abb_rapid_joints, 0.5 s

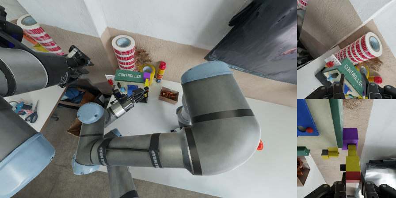R joints -5 -109 -96 -155 54 89, 311 -54 301, 52 -86 0, 0 0 100, 27. L joints -64 -40 -113 -82 61 -22, 334 176 485, 67 -21 -71, 39 -71 58, 36. Camera 69 6 762, 37 -13 -92, -15 -99 7
T_ROB_R: MoveAbsJ [-4.6,-108.8,-96.1,-154.8,54.4,89.3], vmax, fine, tool0;
T_ROB_R: g_MoveTo 26.7;
T_ROB_L: MoveAbsJ [-63.8,-40.0,-112.9,-81.5,60.8,-21.6], vmax, fine, tool0;
T_ROB_L: g_MoveTo 35.8;

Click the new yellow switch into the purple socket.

T_ROB_R: MoveAbsJ [-5.3,-108.9,-96.0,-154.8,53.6,89.3], vmax, fine, tool0;
T_ROB_R: g_MoveTo 0.2;
T_ROB_L: g_MoveTo 36.3;
